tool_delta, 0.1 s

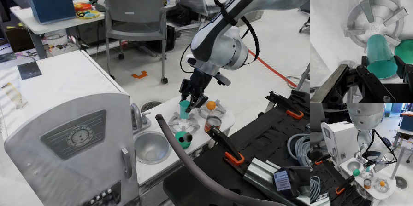R 124 571 659, -37 91 -17, 43 0 -90, 48. Camera 685, 0 64 77, 100 0 0

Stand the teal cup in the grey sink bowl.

R496500502500500500461
